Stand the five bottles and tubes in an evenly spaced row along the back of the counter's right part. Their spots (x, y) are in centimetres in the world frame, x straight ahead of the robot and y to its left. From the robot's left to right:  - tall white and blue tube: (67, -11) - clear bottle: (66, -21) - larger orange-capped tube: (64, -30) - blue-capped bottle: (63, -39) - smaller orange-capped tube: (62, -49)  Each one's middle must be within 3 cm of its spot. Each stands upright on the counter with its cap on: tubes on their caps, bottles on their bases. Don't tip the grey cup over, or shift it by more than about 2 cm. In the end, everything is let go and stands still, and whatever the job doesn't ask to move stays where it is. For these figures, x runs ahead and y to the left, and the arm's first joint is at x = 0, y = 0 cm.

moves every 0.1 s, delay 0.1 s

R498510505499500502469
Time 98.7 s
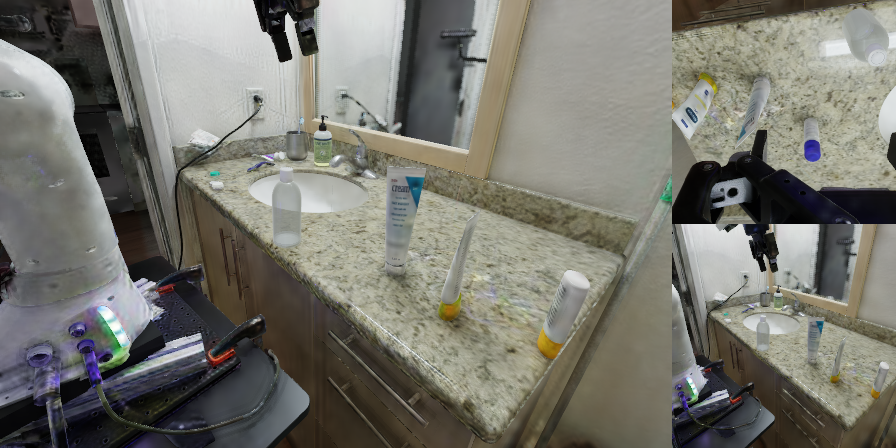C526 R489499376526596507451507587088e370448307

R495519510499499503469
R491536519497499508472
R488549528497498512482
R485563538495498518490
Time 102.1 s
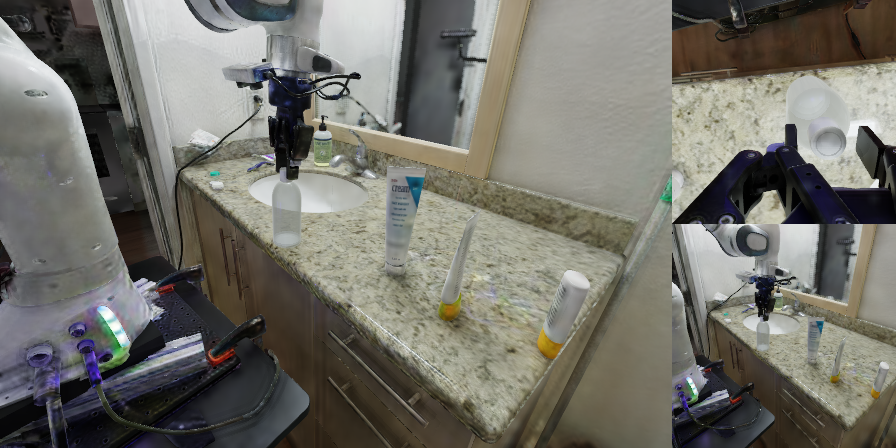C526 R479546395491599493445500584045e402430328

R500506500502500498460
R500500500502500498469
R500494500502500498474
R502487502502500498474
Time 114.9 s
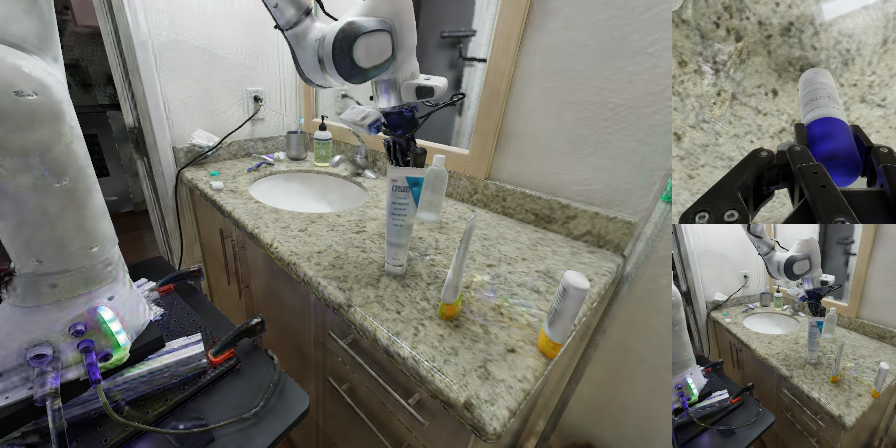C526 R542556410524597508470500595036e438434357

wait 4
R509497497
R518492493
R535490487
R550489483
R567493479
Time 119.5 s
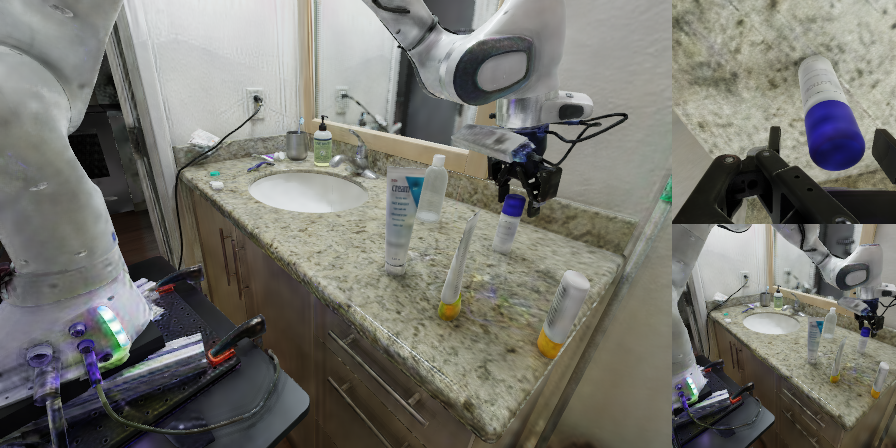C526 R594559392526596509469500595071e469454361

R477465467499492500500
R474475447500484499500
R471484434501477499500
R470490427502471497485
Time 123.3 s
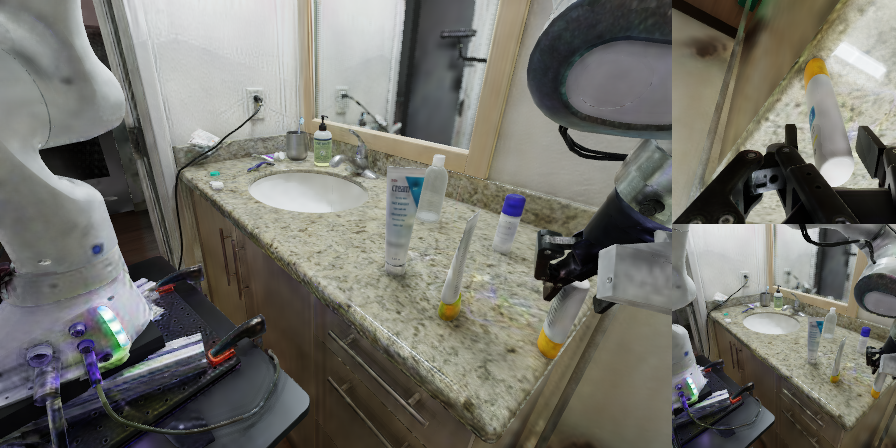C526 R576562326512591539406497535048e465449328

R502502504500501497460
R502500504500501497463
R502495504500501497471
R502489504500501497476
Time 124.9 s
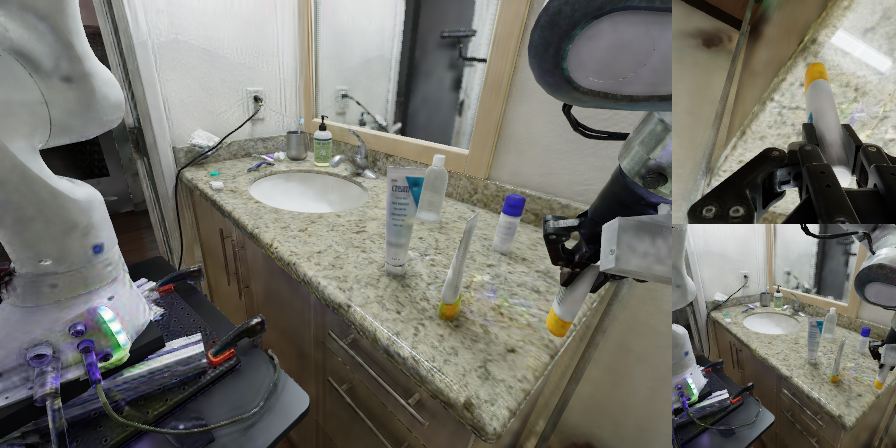C526 R578557329515590540407499536024e464447329

R498501499
R498501499
R498501499
hold
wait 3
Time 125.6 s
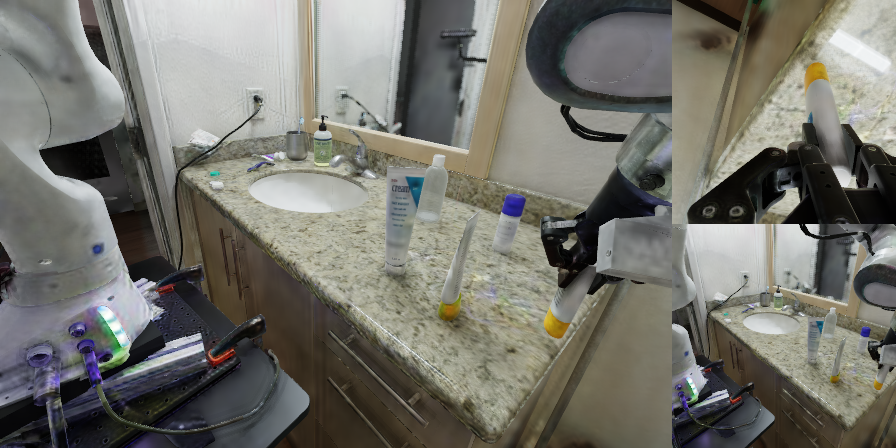C526 R577557329514591540407499536024e464447330

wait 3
R506496507
R512491515
R523489530499501499490
R533488541499503499490
R544491553499505500490
R552497560499506500490
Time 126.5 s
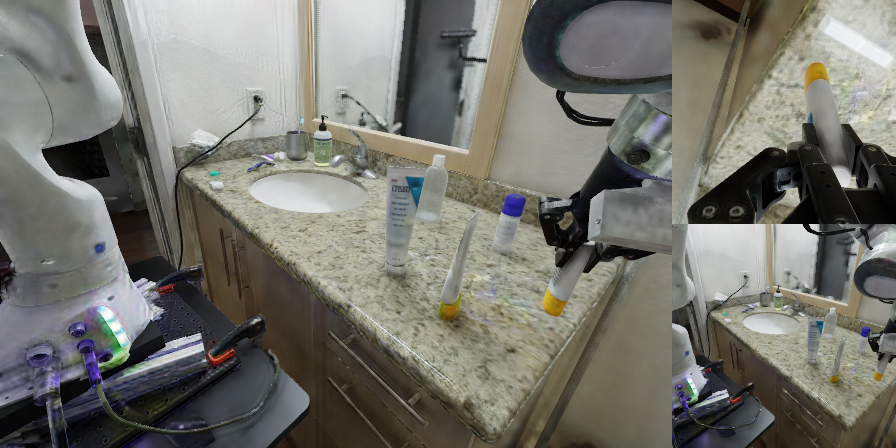C526 R581553338515590540407499537024e464447333

R559503563499506500490
R563510563499506500490
R561516556498505500490
R559519549498505500490
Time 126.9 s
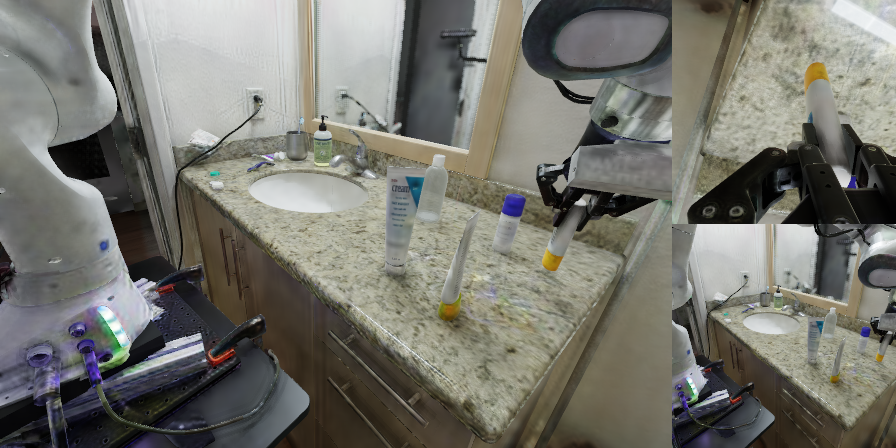C526 R593550359517590540409499542024e469451339

R551525536498504500490
R545528526498503500490
R535531512498502499490
R528532503
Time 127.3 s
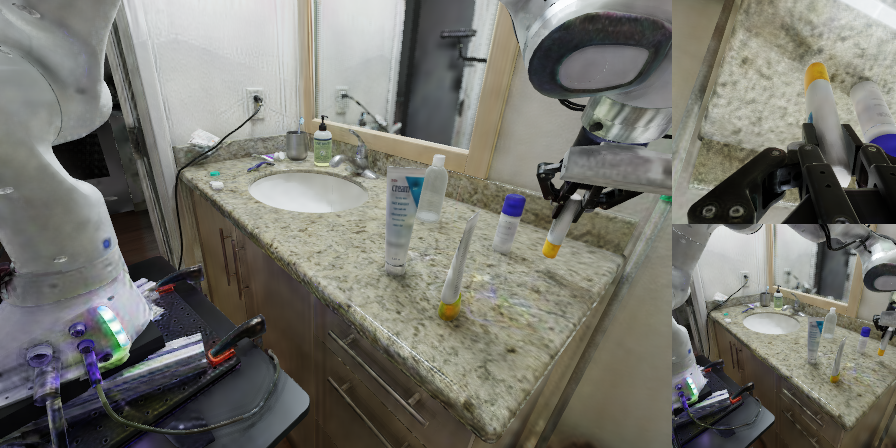C526 R602555373518590539410498544024e477459344

R521528497
R517522496
R515515497
R514509497
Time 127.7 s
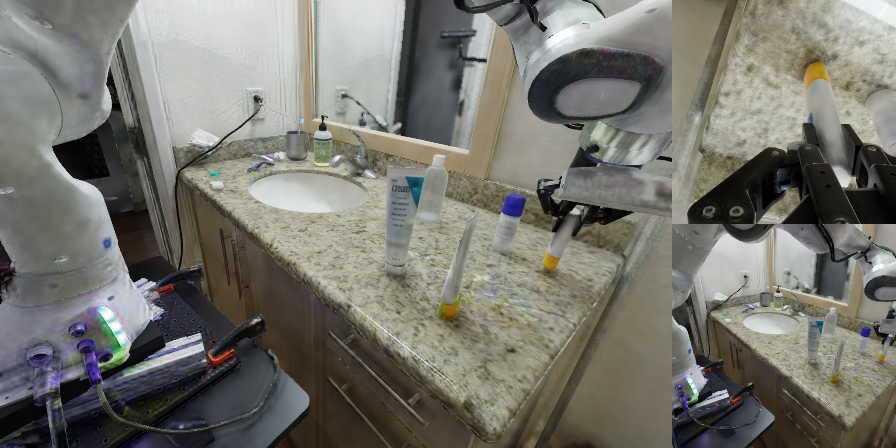C526 R605562374518591539411499545024e480464345

R514507498
R513506498
R513507498
R512507497
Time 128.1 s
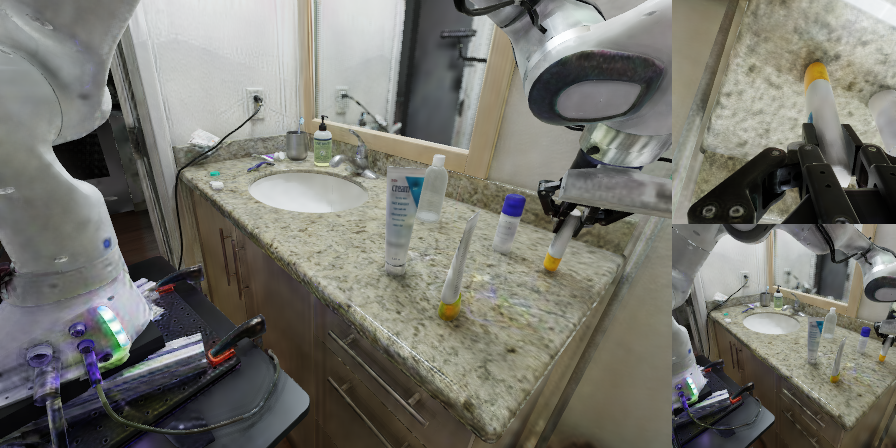C526 R605562374518591538411499545024e481465345

R512507497499501500536
R509505497500501500536
R507502498500501500536
R503500499501500500528
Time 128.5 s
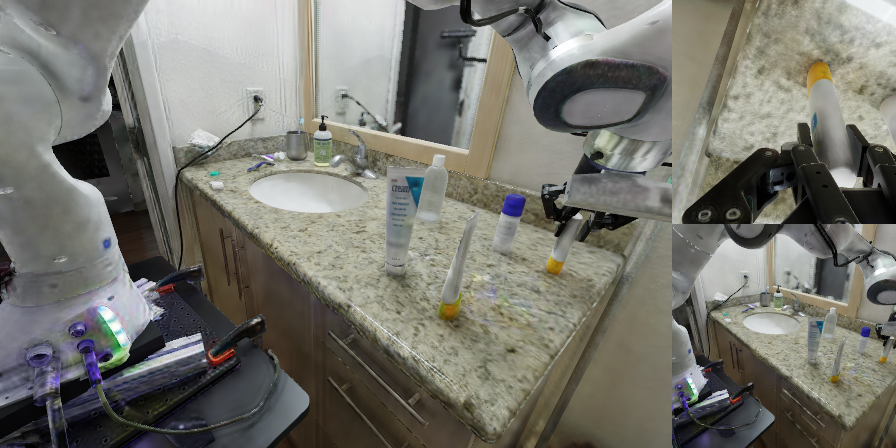C526 R608564373519591537411500545036e482467344

R500499500500500500520
R498499501500500500511
R496499501
R496500501
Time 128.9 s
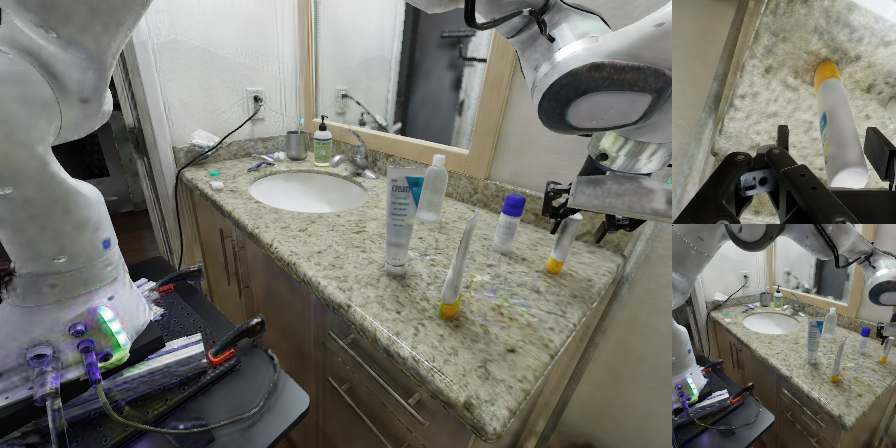C526 R609564373519591538411500546060e483468344

R496500500
R496500500
R496500500
R496500500
R496500499
R497500500
R497499500
R498498500
R498498500
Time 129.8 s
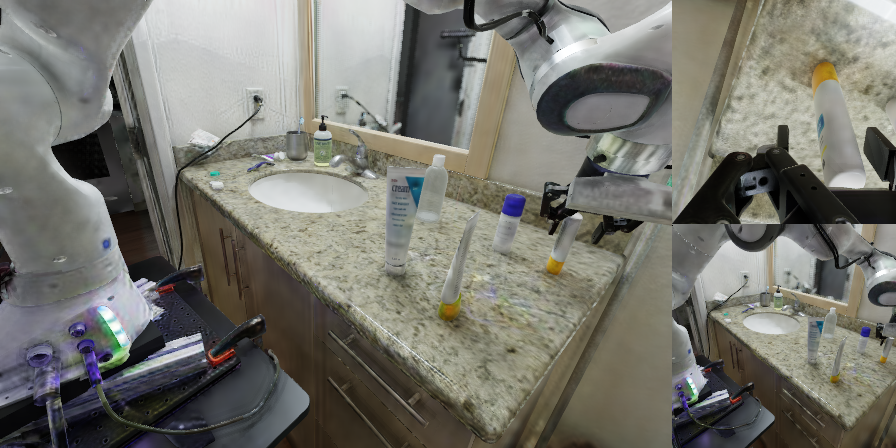C526 R609564373519591538411500546060e483468344

R499498500
hold
hold
hold
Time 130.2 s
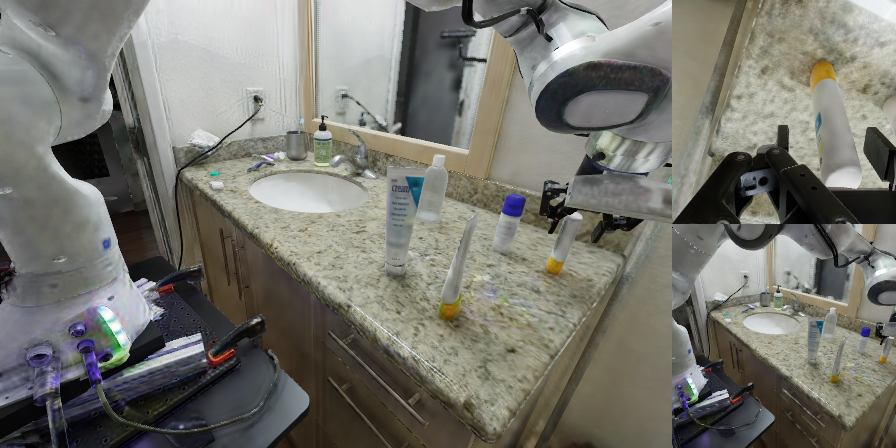C526 R608564373519591538411500546060e483468344

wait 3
R498490495
R496479490
R490466485
R484457481500500502500
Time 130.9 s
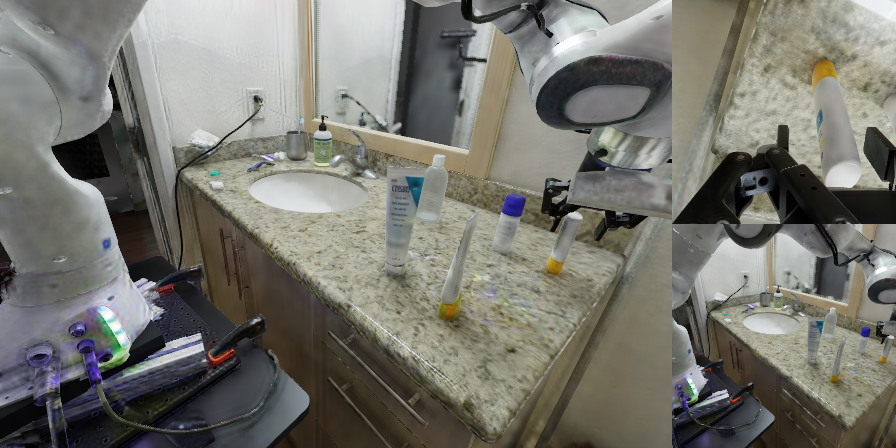C526 R609561372520591537411501546060e481466344

R465455476498501504500
R450456473495502506500
R429461470491504508500
R413464469489505509500
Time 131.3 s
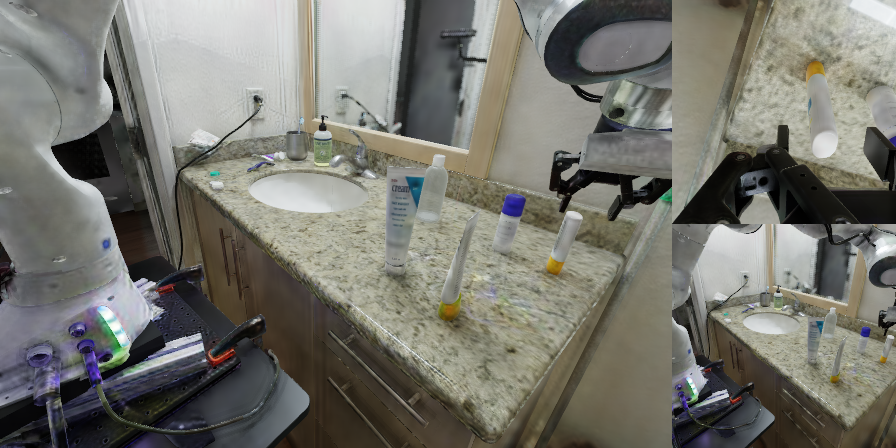C526 R603549365520592534412502548060e474456343

R403467469487506511486
R397468470486507511486
R399470472487507511489
R402472473488507510500
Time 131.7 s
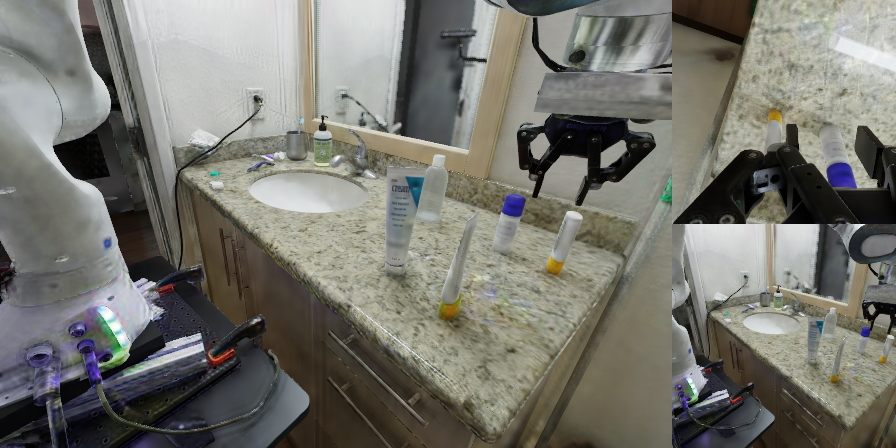C526 R580539355513597520415501553047e456441342

R416481477491505508500
R428489480493504506500
R449501487495503504500
R465510492497502504500
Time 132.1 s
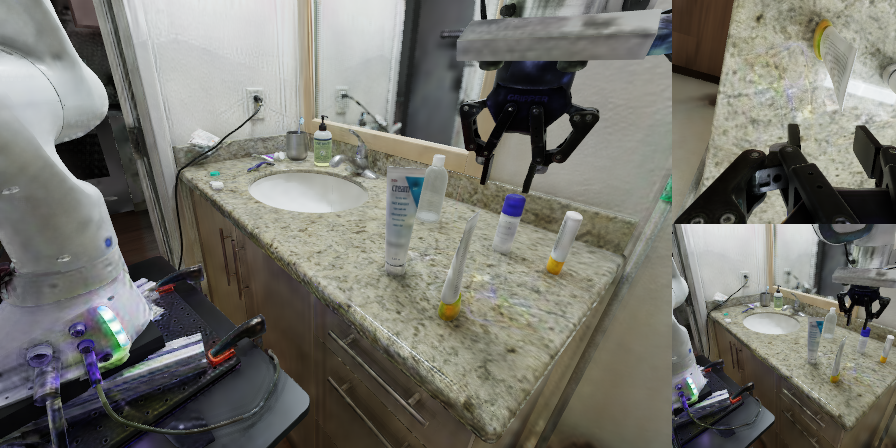C526 R557533347507599510418500558046e438432341

R481510497498501502500
R493507499
R500502499
R503498500
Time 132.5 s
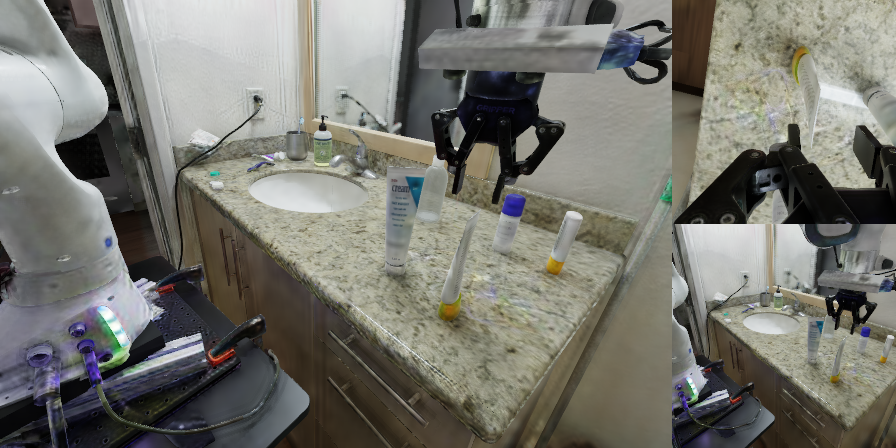C526 R549536346504600508419499559046e433431341

R504496500
R504496500
R503497500
R503498500
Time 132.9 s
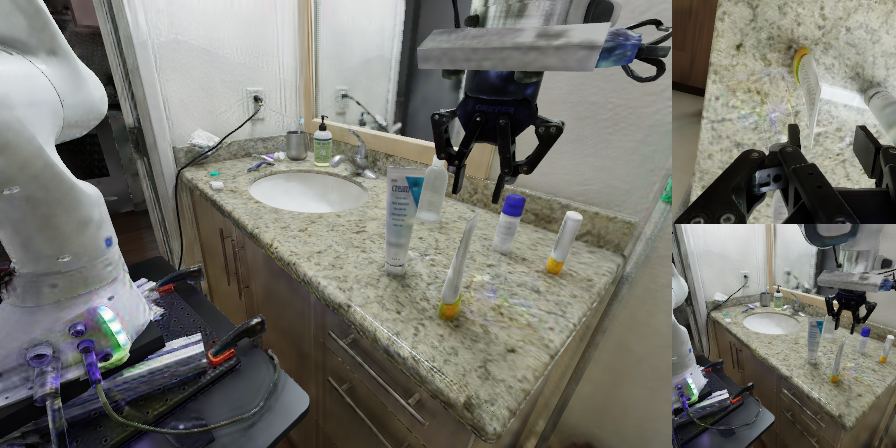C526 R549536346505600507419500559046e433430341

R503499500
R503500500
R503500500
R502500500
R502501500
hold
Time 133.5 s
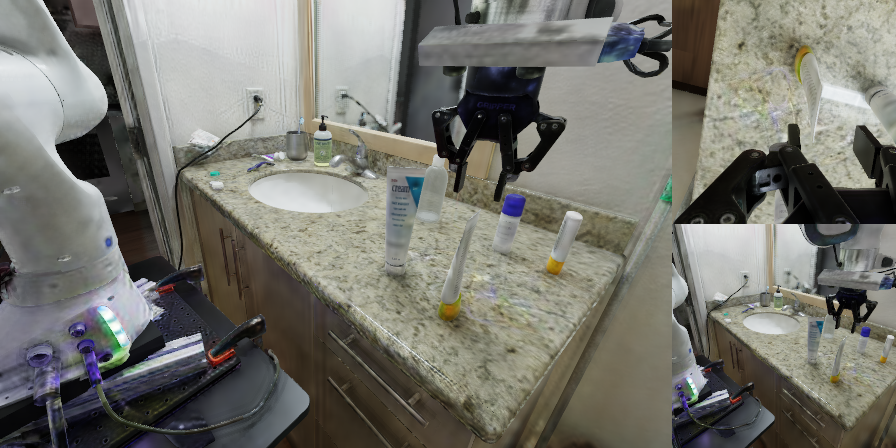C526 R550535346506600507419500559046e433430341

hold
hold
hold
hold
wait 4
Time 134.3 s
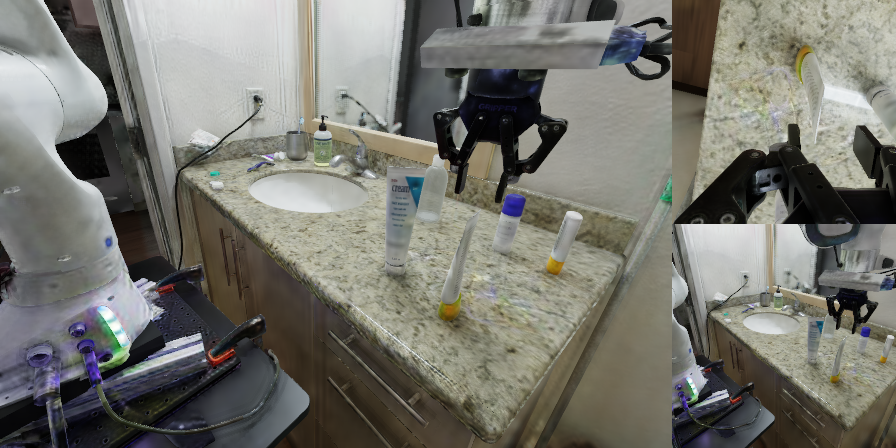C526 R550536346505600507419500559046e434431341

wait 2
R499510500500501501500
R499520499500502501500
R499536499500503501500
R500548499500504500500
R499550500500503499500
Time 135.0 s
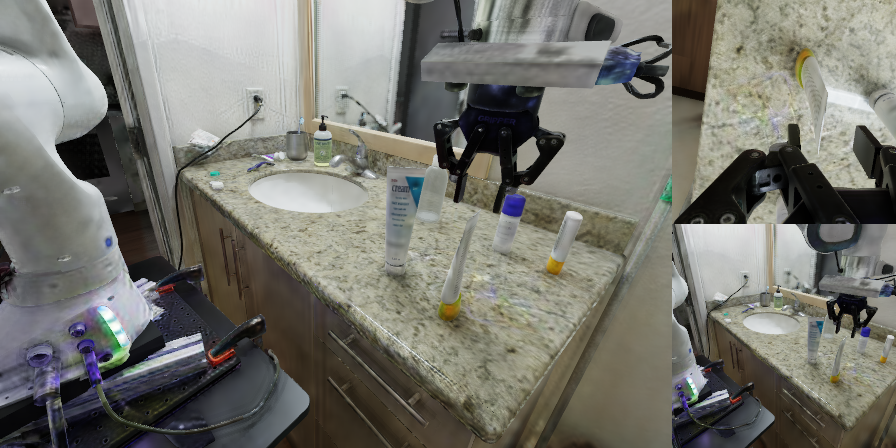C526 R550541345504600507420499560046e436431341

R498547502
R498534502501501498494
R498522503502501498494
R497511503502501498460
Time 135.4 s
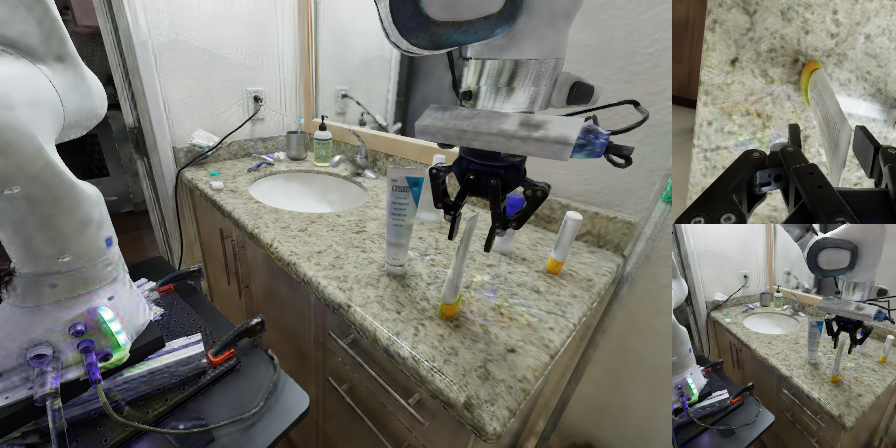C526 R551554345503600505421500561042e442434342

R497504503503501498460
R497502503503501498463
R497501503503501498472
R497492503502501498481
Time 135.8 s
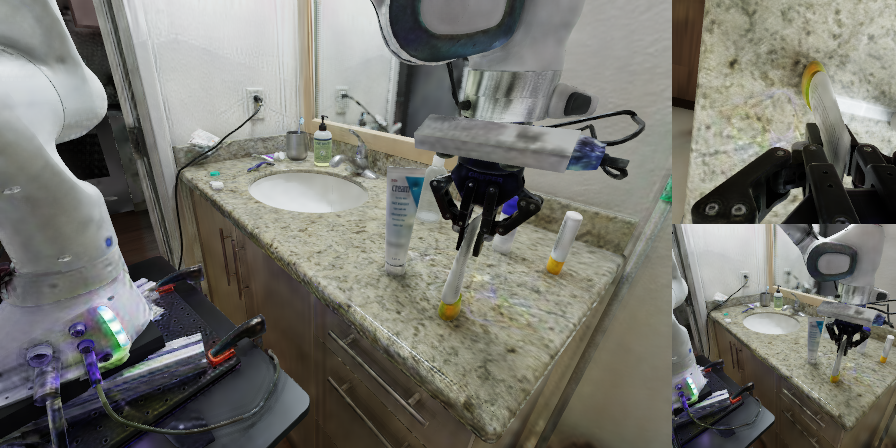C526 R551556345503600505421499561014e444434342

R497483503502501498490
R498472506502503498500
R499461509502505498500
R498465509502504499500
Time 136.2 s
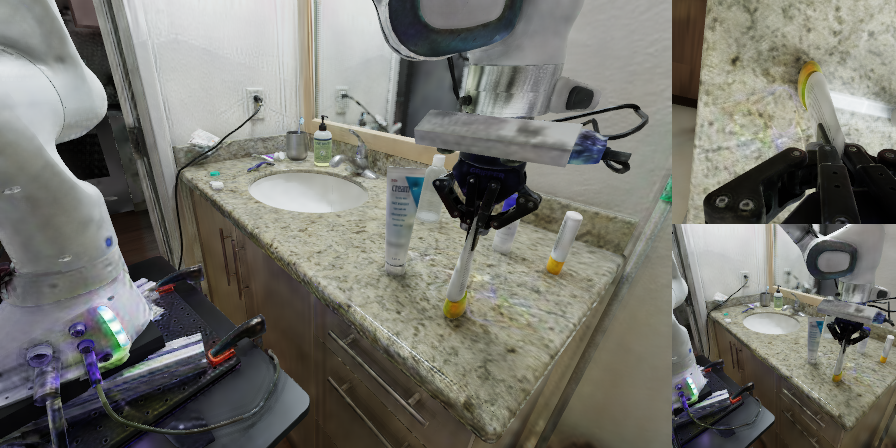C526 R551553345504600505422500562001e442434342

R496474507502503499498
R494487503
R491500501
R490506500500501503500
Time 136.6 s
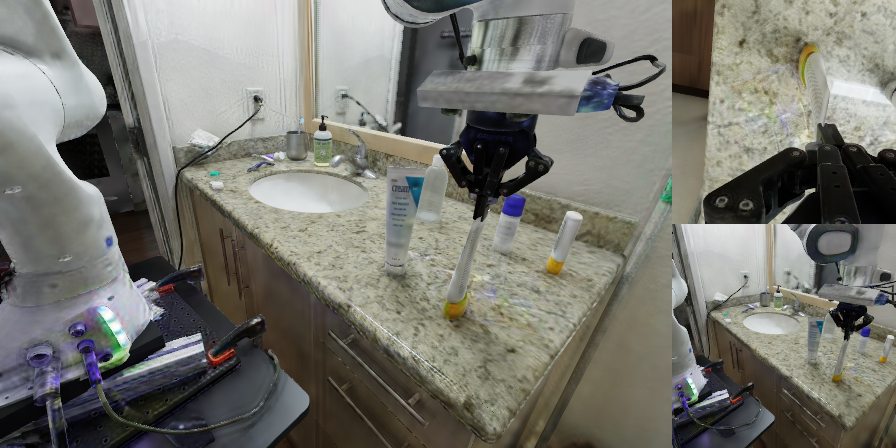C526 R553544347508599506423502564002e438432342

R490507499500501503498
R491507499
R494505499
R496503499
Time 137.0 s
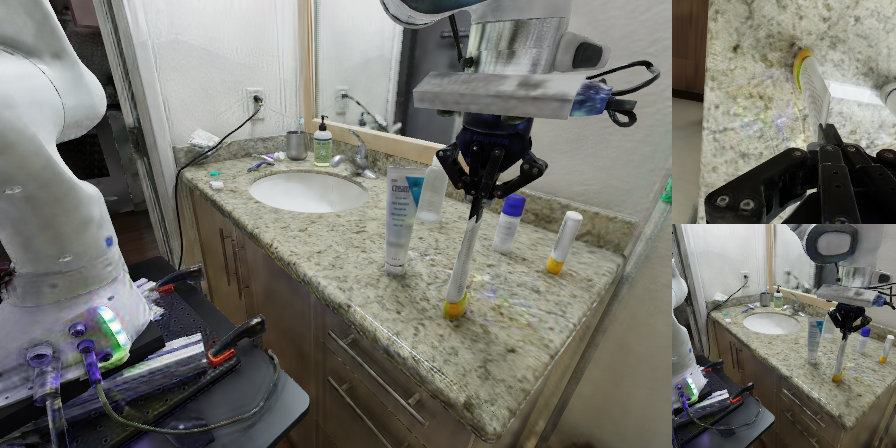C526 R551545347506600506424500565000e438432342

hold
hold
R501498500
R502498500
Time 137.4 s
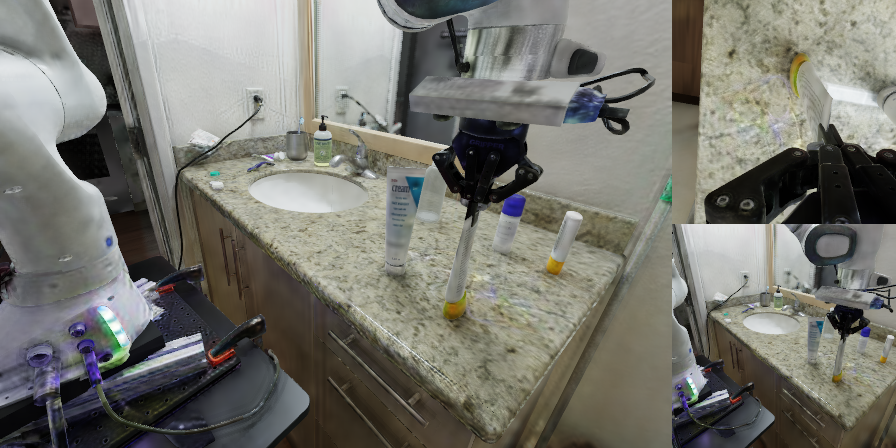C526 R550546347505600506424500565000e438432342

R502498501
R502498501
R502498500
R502498501
R502498500
R502498500
R503499499500499500514
R505500498500499500510
R505500498500499500539
R505500498500499500531
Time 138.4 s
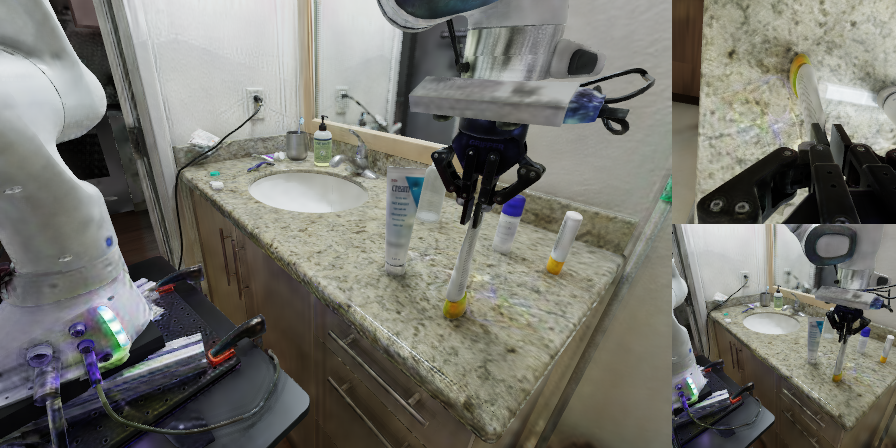C526 R550546347505600506424500565011e438432342

R505500498500499500530
R505500498500499500521
R505500498500499500512
R504500498
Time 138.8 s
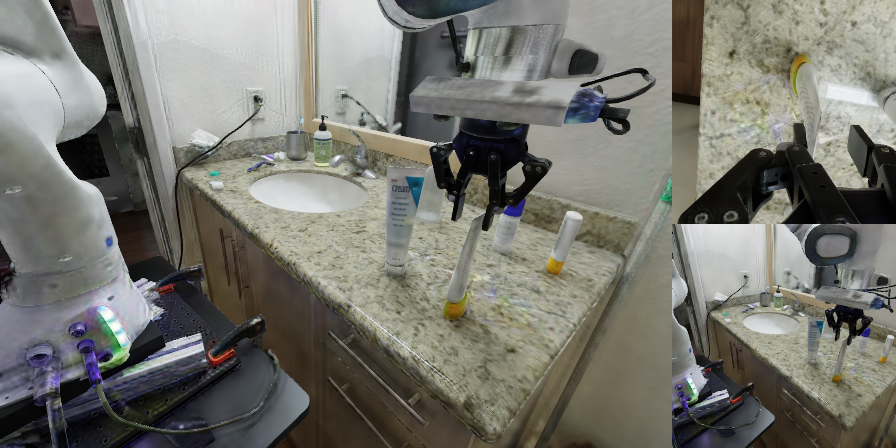C526 R550546347505600506424500565040e438432342

R503500499
hold
hold
hold
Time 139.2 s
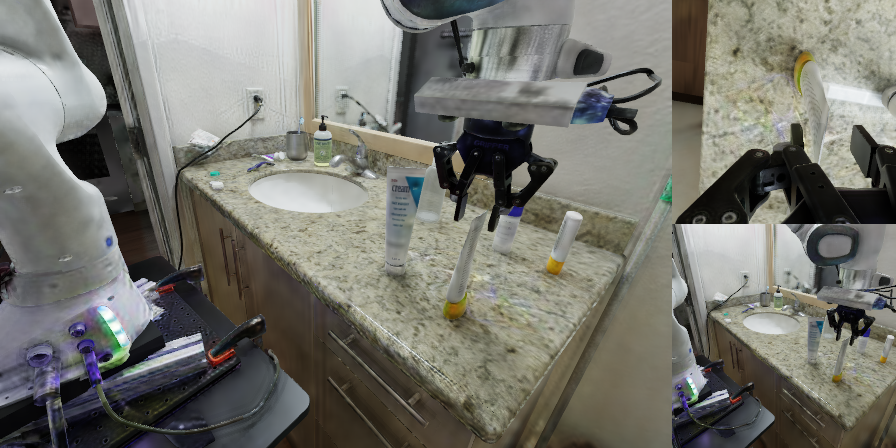C526 R552546347505600506424500565041e439432342

hold
hold
hold
hold
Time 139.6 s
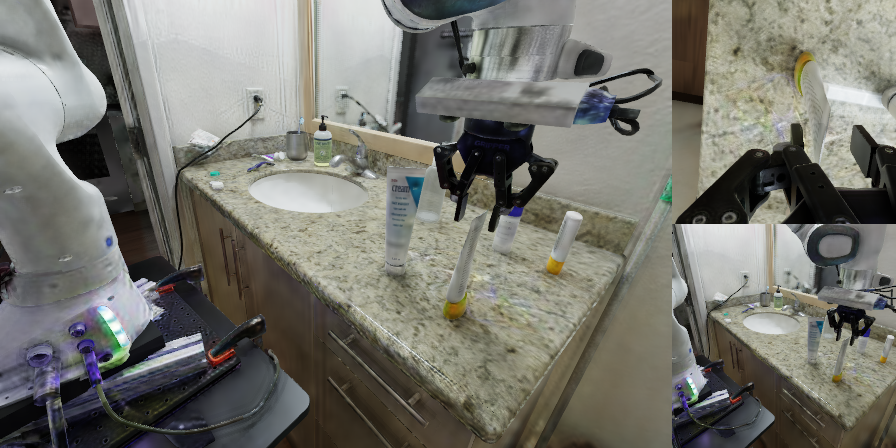C526 R552546347505600506423500564041e439432342

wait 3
R500509500
R500520500
R501529501501501499500
R502536501
R502533501501501498494
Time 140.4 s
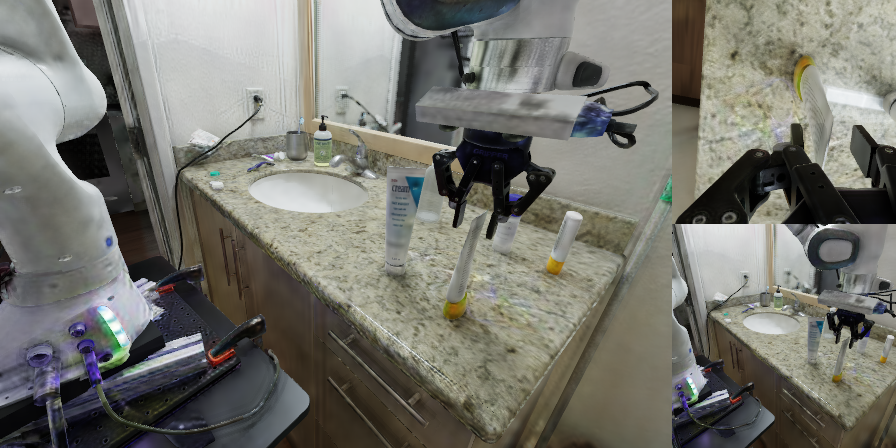C526 R551550346504600506423499564041e441433342

R501526501500501498494
R501516502500501498460
R500508502501501498464
R500504503501501498467
